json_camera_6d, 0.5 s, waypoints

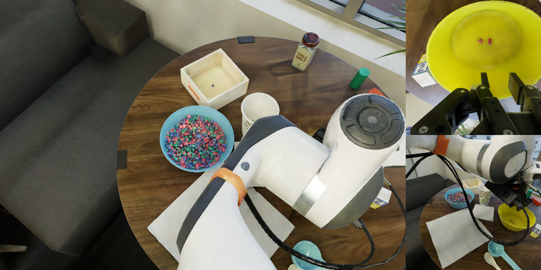R 290 58 686, 28 22 93, -63 -69 35, 31. Camera 742, 1 -46 -89
{"arm": {"position": [0.290, 0.058, 0.686], "rotation": [-0.725, 0.686, 0.054, -0.629, -0.693, 0.354], "gripper": 0.031}}

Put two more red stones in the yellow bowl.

{"arm": {"position": [0.279, 0.061, 0.667], "rotation": [-0.724, 0.690, 0.017, -0.645, -0.685, 0.340], "gripper": 0.087}}
